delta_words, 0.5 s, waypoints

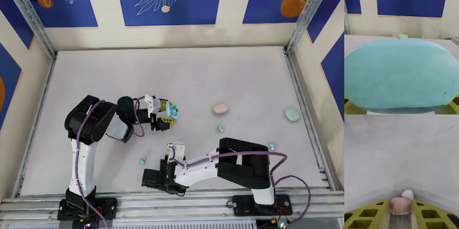R -3 945 362, 4 65 76, 100 4 -8, 20. L -9 863 509, 99 3 10, 10 -4 -99, 58. Camera 959, -1 86 51, 100 2 0

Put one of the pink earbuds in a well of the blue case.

R right 12 up 46 away 12 tipnear 10 ccw 1 tipright 3 close 2 L right 0 tipaway 0 close 9
